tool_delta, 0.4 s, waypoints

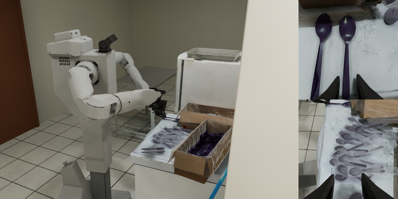R 79 665 1611, 25 74 63, 92 2 -39, 37. L 126 890 2017, 66 66 -36, -48 -1 -88, 23. Base. Head 6 55. Camera 917, 0 34 94, 100 0 0

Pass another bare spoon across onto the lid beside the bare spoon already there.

R498500495500501499501 L505496459501499501508 E500501
